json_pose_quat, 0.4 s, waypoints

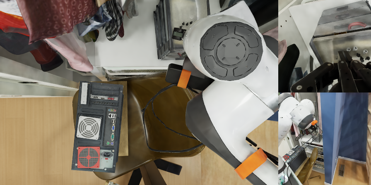R 600 193 181, 38 -8 -92, -15 98 -15, 6. Camera 372 317 731, 5 -7 -100, 37 -93 8
{"arm": {"position": [0.600, 0.193, 0.181], "rotation": [0.191, -0.089, 0.976, -0.058], "gripper": 0.006}}

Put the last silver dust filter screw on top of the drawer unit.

{"arm": {"position": [0.603, 0.192, 0.179], "rotation": [0.191, -0.089, 0.976, -0.053], "gripper": 0.000}}
